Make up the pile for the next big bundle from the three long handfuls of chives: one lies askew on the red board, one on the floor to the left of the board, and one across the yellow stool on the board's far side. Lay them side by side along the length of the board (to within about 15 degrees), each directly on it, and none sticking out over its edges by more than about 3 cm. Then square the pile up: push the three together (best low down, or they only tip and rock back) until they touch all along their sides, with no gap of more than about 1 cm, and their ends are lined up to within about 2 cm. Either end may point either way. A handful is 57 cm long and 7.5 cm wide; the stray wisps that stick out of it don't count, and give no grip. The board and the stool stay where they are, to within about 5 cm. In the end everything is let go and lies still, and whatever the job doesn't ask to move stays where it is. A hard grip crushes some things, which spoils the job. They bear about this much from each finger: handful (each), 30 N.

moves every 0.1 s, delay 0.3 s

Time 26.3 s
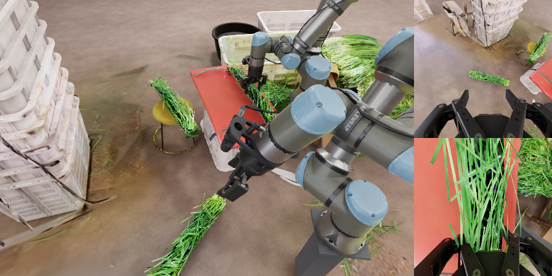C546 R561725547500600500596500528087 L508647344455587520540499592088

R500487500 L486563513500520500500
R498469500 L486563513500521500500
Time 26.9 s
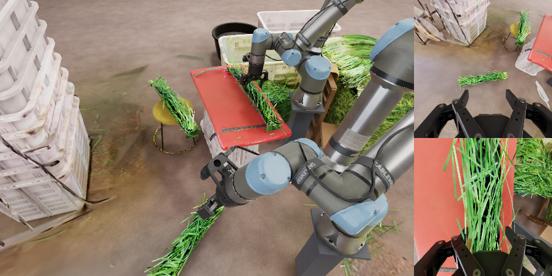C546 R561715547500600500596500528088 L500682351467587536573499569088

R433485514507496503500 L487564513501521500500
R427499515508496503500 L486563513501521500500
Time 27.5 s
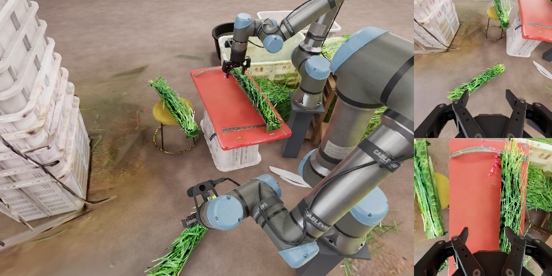C546 R529703553495599512594501534088 L492716358483587547593499536088

R427500515508496503500 L487563512500521500500
R426502515508495503500 L487564512500521500500
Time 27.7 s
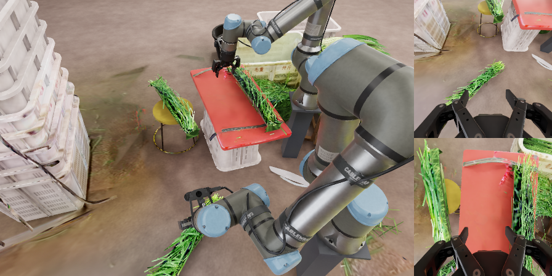C546 R515703556493598516593501536088 L489728360489587549597499523088

R426504514507495503500 L486563512500521500500
R427511511508495503500 L486563512500521500500
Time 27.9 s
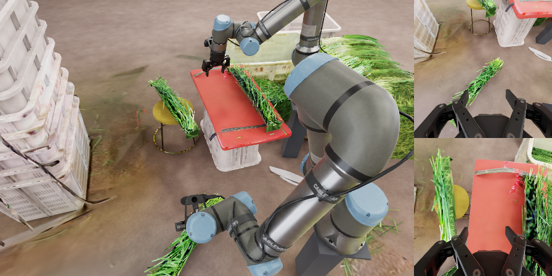C546 R502703559490597521592501539088 L487740362495587550600500510088

R428517510508496503500 L487563511500520500500
R432528505509497504500 L487564512500520500500
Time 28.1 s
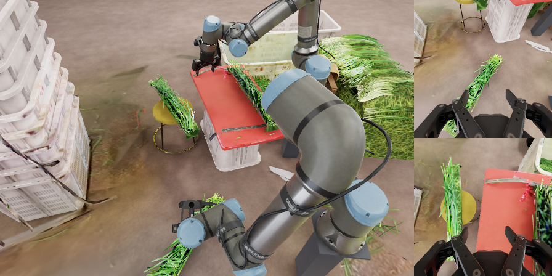C546 R488703562488596525591501542088 L484751364502587550600500496088

R434535501508498504500 L488564512500520500500
R442545496508499504500 L488563512500521500500
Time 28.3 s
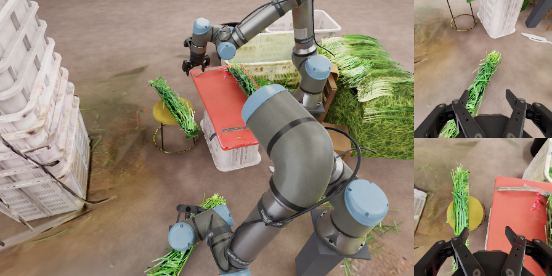C546 R475706564485594530590500544088 L482763366509587549599500483088

R446550494507500504500 L488561511500520500500
R458549492506500503500 L490552510500517500500
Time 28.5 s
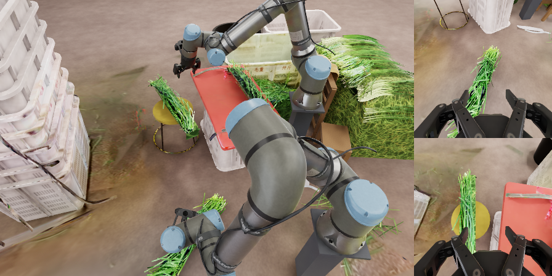C546 R463712564482592535589500546088 L479774369514587548596500471088

R465545492505500503500 L492543508500514500500
R478532494504500502500 L495529506500510499500
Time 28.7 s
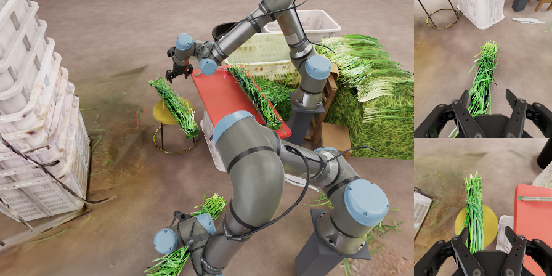C546 R453721564480590539589500546088 L477785370521587545591500459088

R485522495 L497521504500507499500
R494509498 L499510502
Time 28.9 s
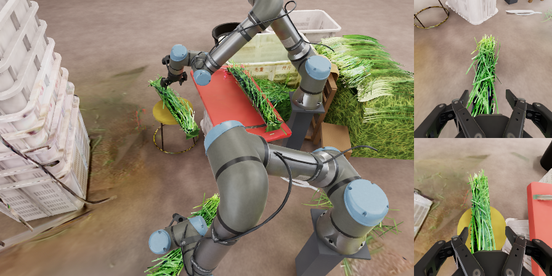C546 R446729562478588542589500546088 L475794372524587543587500450088

R497504498 L500505501
hold
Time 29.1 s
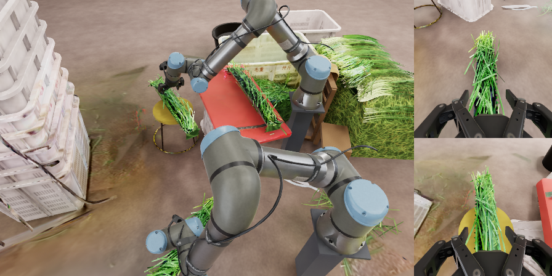C546 R443733562477587544589500546088 L474797373527587542585500447088

hold
hold
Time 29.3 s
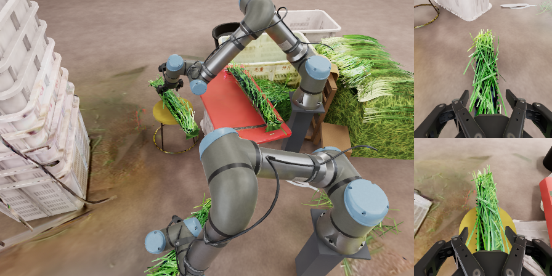C546 R442735561477587544589500546088 L474799373528587541584500445088

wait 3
R501504499497500498500 L500503499497500502500
R503507498494499496500 L499506498494500504500
R507515496485499492500 L497514494486499510500
R510521495479498488500 L495520492480499514500
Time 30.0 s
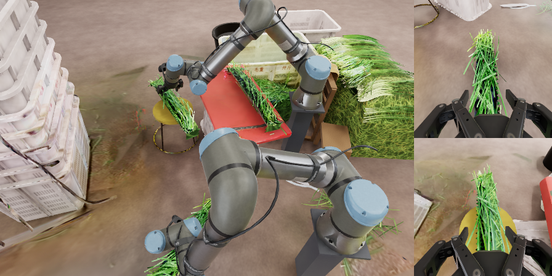C546 R442735561478587543589500546088 L474799373527587541584500445088

R510523494476499487500 L496523491477499515500
R508522495478498488500 L497521493479499513500
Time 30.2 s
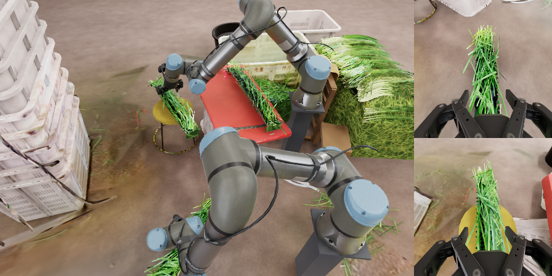C546 R443737560481591537588500547088 L473801372523591535584500445088

R505523497484499491500 L499523495484499509500
R503526499488500493500 L500526497488500507500
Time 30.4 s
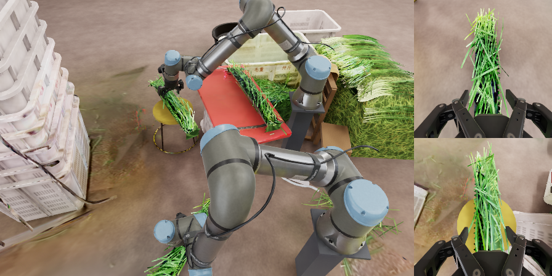C546 R445742559489597522588499548088 L472805370513597521584500446088

R502525499492500495500 L500525499492500505500
R501521500492500496500 L499521500493500505500
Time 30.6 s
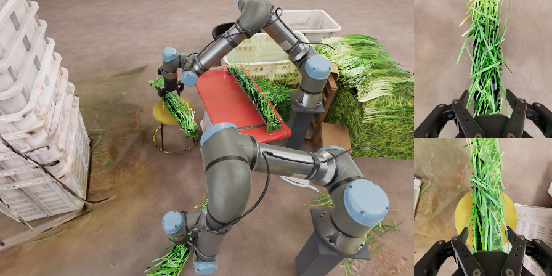C546 R446745558495599510587500548088 L472809369506599509584500446088

R501512501496500498500 L499512500496499503500
R500506501 L499506500
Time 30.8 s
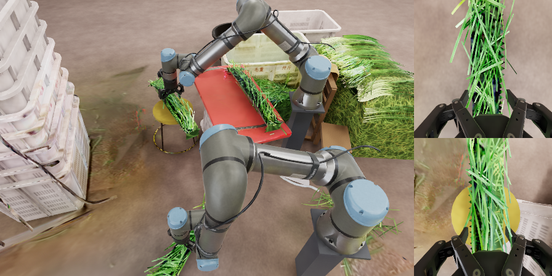C546 R447749558498600506588499548088 L472813369503600505584500446088

R500502501500500500486 L500501500500500500487
R500502500500500500486 L500502500501500500487
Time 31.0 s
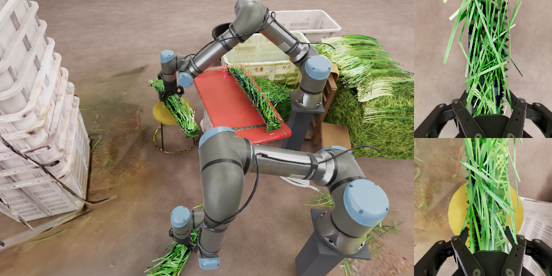C546 R447753558500600500588500548088 L472817369500600500584500446088

R500501500500500500487 L500501500500500500488
hold
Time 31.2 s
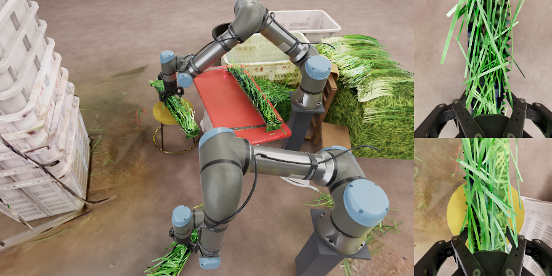C546 R447754558500600501588499548087 L472817369500600500584500446087

hold
hold
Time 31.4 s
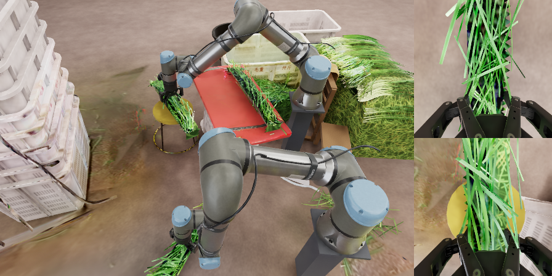C546 R447754558500600500588500548075 L472818369500600500584500446075

hold
R500495500 L500495499
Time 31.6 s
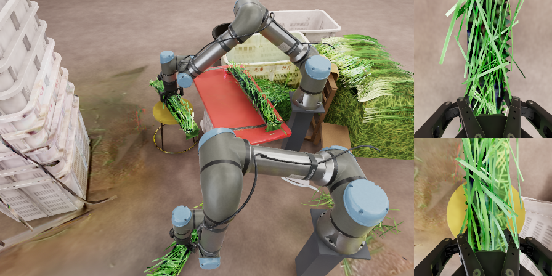C546 R447754558500600501588499548075 L472818369500600500584500446075

R500490500 L500489499
R501474500 L499473499
R499459500 L497461499
R499446500 L497448499
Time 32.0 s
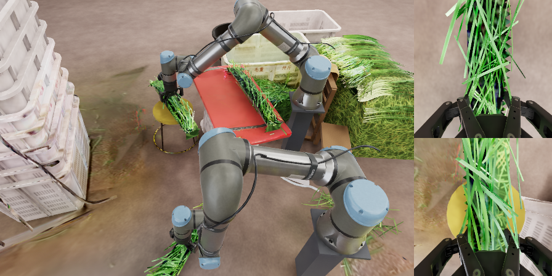C546 R447753558501600501588499548075 L473817369500600500584500446075

R498442500 L498443499
R498443500 L497444499
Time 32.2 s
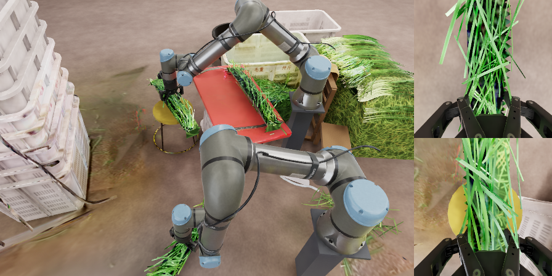C546 R447747558501600501588499548075 L472810369500600500584500446075

R498447500 L497449499
R498462500 L498465498
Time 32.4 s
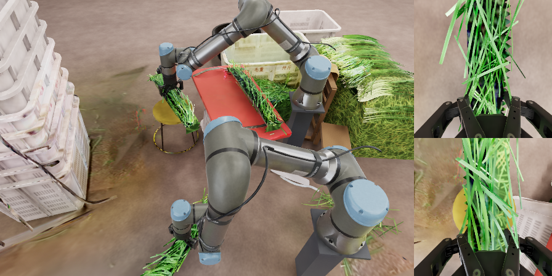C546 R447737558501600501588499548075 L472801369500600500584500446075

R498472500 L499475498
R498487500 L499489499
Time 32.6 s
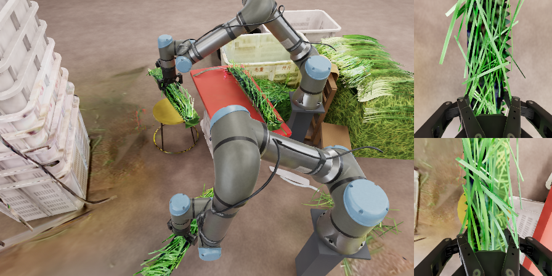C546 R447728558501600501588499548075 L472791369500600500584500446075

R498491500 L498493499
R498496500 L498498499
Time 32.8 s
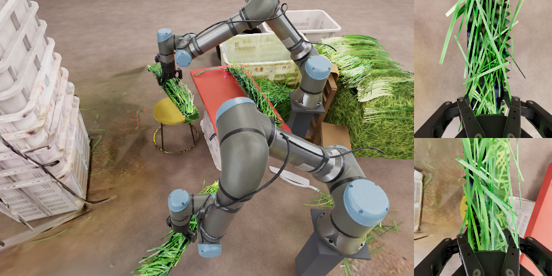C546 R447724558501600501588499548075 L472787369500600500584500446075

R499496500 L498498499
R499496500 L498498499
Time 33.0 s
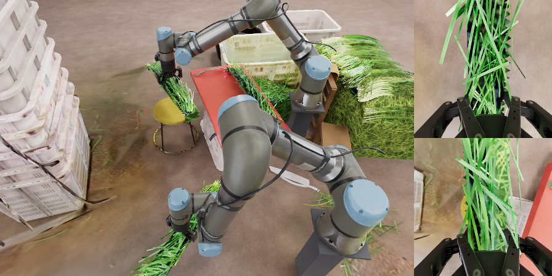C546 R447722558501600501588499548075 L472786369500600500584500446075

R499496500 L499498499
R499497500 L499498499
R499498500
hold
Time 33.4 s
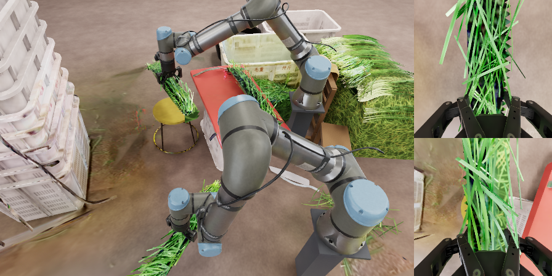C546 R447722558501600501588499548075 L472786369500600500584500446075

hold
hold
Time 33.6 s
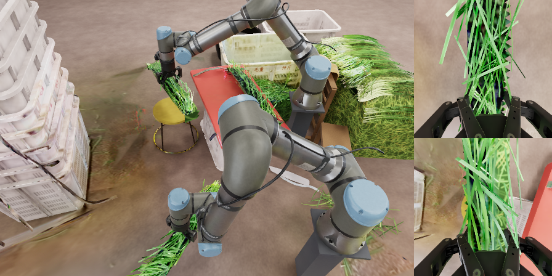C546 R447722558500600501588499548075 L472785369500600500584500446075

hold
R506497499 L500496501
R511493498 L500492501
R527485495 L500480501501498500500
R538479491 L500472501501496500500
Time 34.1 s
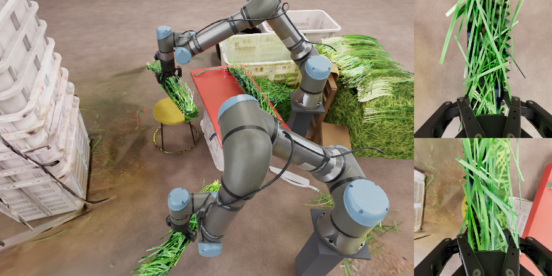C546 R447721558500600501588499548075 L472785369500600500584500446075

R556474488 L499458502500495500500
R564474486 L499451502500494499500
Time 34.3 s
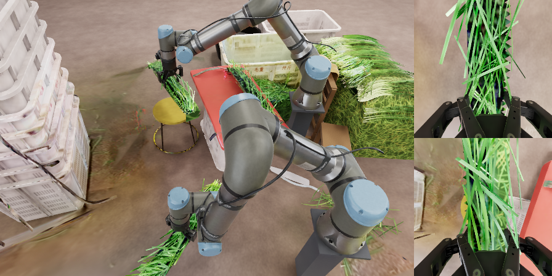C546 R451719557500600501588499548075 L472782369500600500585500447075

R572482484500503500500 L499443502500494499500
R572489484499506500500 L499441502500493500500
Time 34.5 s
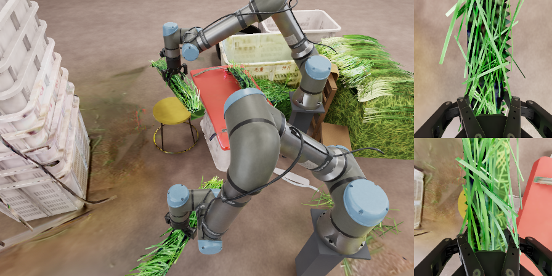C546 R457715556500600501588499548075 L472777369500600501586501449075

R574498484499508500500 L499439502500494500500
R574502484499507500500 L499439503500493500500
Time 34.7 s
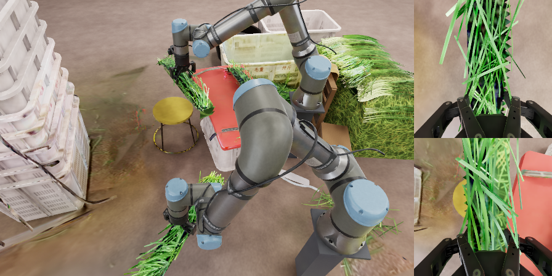C546 R473710552500600501588499547075 L471765369500600500588500453075

R575505483500507500500 L500440505500493500500
R574505483500507500500 L500440508500493500500
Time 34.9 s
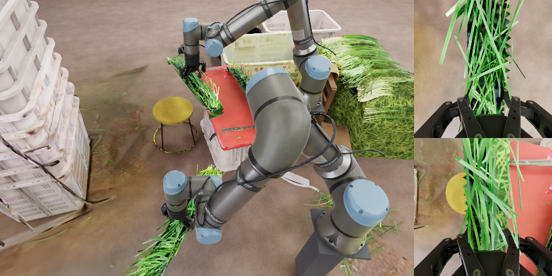C546 R487709549500600500590500543075 L471754369500600500590500457075

R575505483500507501500 L502441512500493500500
R574506484500507501500 L503441516500492500500
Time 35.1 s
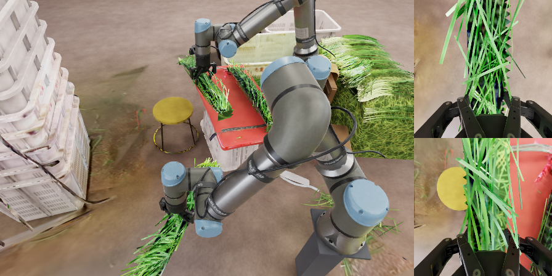C546 R500710546500600500592500539075 L471743370500600501592500461075

R566511486500507500500 L506444523500491500500
R556516488500506500500 L508447528500491500500
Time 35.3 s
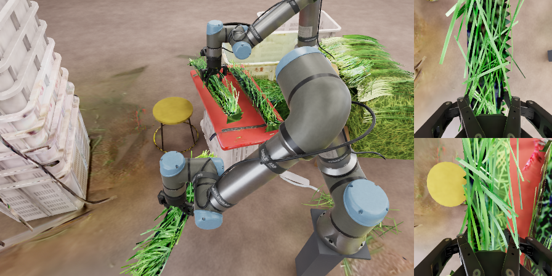C546 R511710544500600500594500535075 L471735371500600501593500464075

R533526493500503500500 L511454537500491500500
R515534497 L513458542500491500500
